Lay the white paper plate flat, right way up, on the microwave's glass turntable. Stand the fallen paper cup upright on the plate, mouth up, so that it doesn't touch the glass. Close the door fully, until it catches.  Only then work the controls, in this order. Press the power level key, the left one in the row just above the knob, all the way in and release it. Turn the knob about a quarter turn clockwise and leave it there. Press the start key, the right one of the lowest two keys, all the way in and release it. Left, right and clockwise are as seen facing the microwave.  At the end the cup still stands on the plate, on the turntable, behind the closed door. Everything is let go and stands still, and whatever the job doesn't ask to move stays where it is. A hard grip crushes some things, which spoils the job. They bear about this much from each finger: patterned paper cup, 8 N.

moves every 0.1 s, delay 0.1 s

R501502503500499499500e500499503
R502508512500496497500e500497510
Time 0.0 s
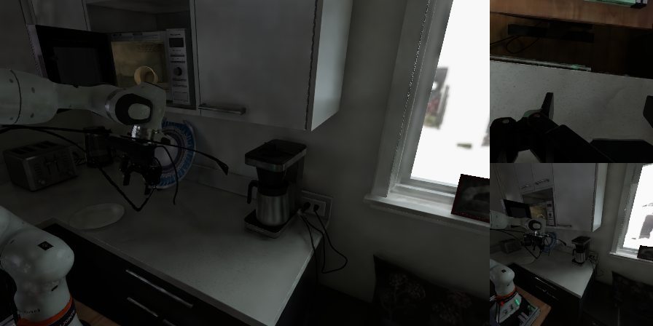C522 R409608455476596486411484542088e359534366

R504517526499492493500e501495522
R505529543498485489500e503492537
R504543558497479486500e505490552
R501557570497472485500e509490565
R493569580498467486500e513493573
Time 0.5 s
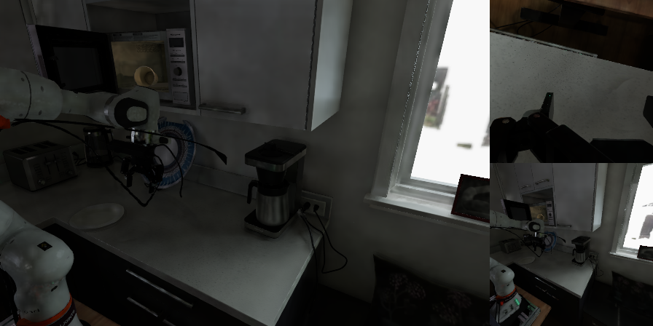C522 R409615468488598484405493529088e360532375

R480578586500461489500e518497578
R462583590502457493500e523502579
R441584590505454498500e527507577
R419579588508453504500e532512573
R439552562506466505500e525510552
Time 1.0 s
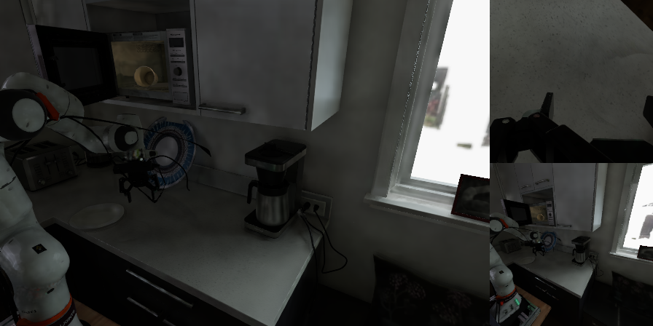C522 R393644500507599488402504479088e365531399

R426544559509467508500e527513548
R410534558513466511500e529516545
R386526561518463516500e533518544
R409516545513472514500e529515534
R409506539513475516500e531517532
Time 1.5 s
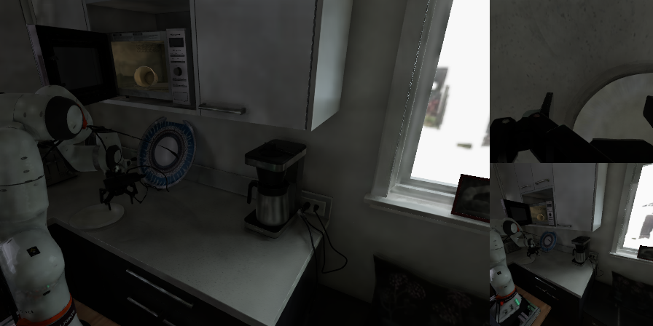C522 R359661520497600504420500440088e373535416

R415494536515477516500e532517529
R413485535517478518500e532518526
R422481528515482517500e530517523
R445482521510487513500e525514517
R471488515506492508500e519510512
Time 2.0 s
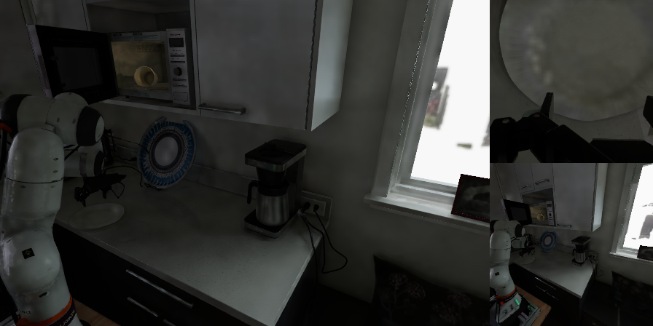C522 R328660529478596517438500422088e380540424

R489492511503496505500
R497495509502497503500
R499496507502498502500
R498496506502498502500
R497496505502498502500
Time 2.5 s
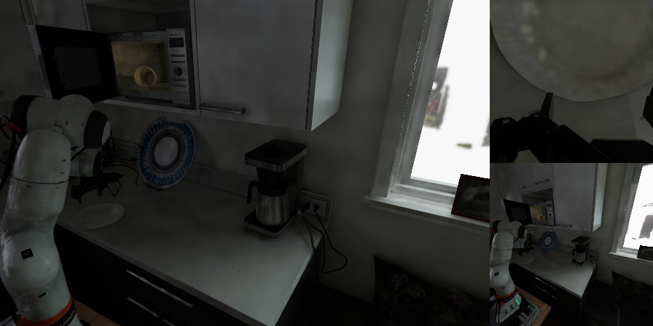C522 R322658532472594520442499419088e383541426

R497497504
R498498503
R499499502
hold
hold
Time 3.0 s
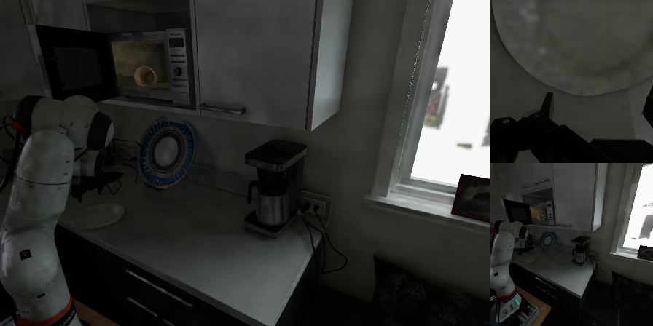C522 R321657533470593521443500418088e385542426

hold
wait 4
R496503503499501498500
R491506506499501497500
R480512513497501495500
R470518520495502494500
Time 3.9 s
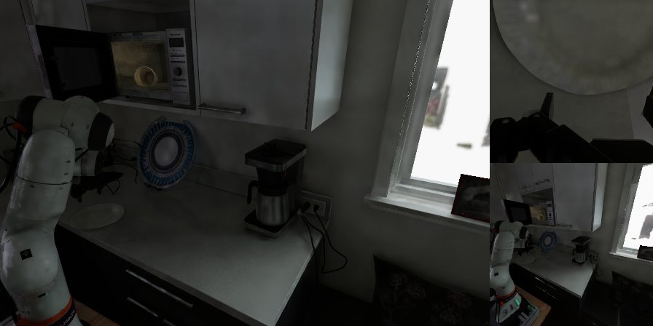C522 R320657534471593521445501417088e384543428

R469518519494502494500
R465521523494502495500
R466522525494503494500
R466524528493503493500
R470530525493503493500
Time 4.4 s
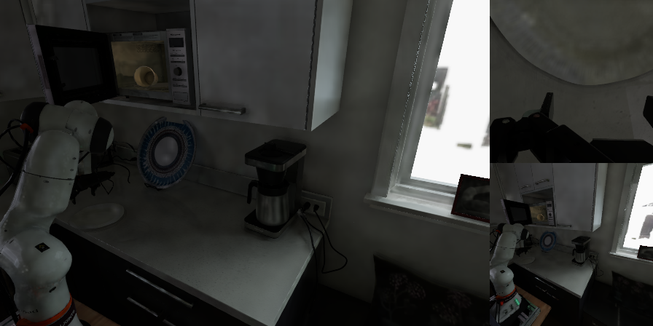C522 R309663540478596517445502416088e378549439

R473534523494503494500
R483537517495503495500
R492537512496503495500
R498529508497503496500
R500520506498504496500
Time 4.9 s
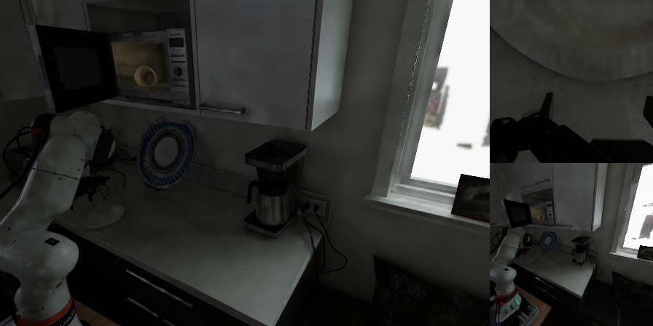C522 R302676545483598511446500416088e373559450

R500509504499504497500
R499502504500503497500
R501499502500503497500
R503498500500503497500
R508498496500503497500
R512498493500503497500
R519497488500503497500
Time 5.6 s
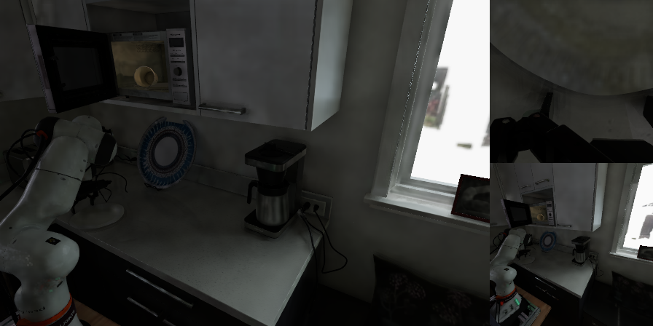C522 R303680546484598510445499416088e373562452

R525496483500503497500
R532496476500502497500
R537496470500502497500
R540496466
R541496464
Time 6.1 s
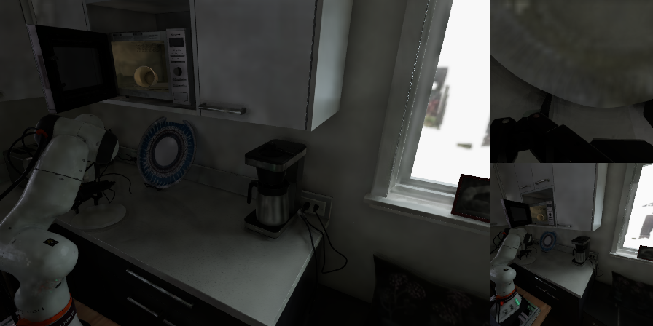C522 R308680544484598510443499418088e375560450

R541496463499500497500
R540495463499500497500
R540495463
R539495462
R539495462
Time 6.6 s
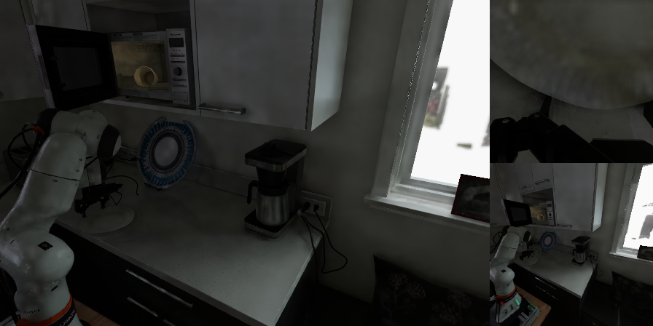C522 R320680536485598510444500417088e381554444

R539495462
R539495463499501497500
R539495463499501497500
R538495463498502497500
R539495464498502497500
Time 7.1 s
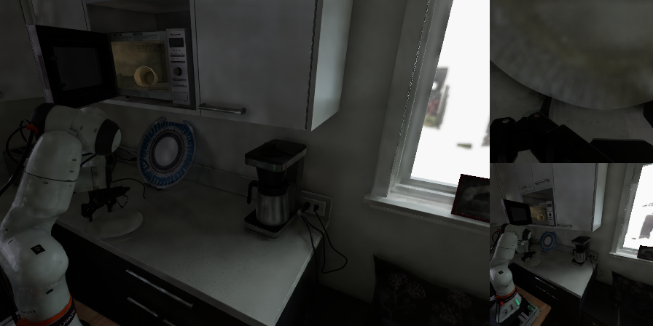C522 R333680527486599509444500417088e385548436

R539495464499502496500
R539495465499502496500
R539495465499502496500
R539495465499502496500
R540495466499502495500
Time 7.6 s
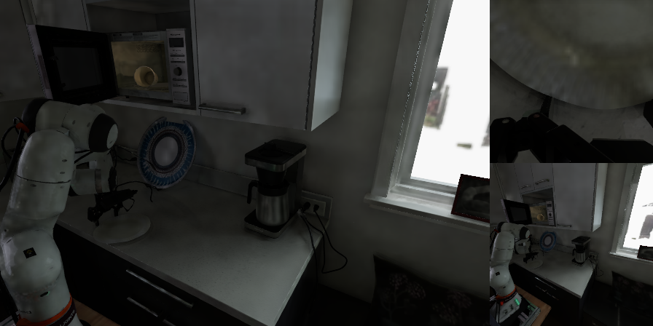C522 R345680518487599508445499417088e386544428

R540495466499502495500
R539495467499502495500
R537495468499503495500
R530495475500503495500
R527495478500503495500
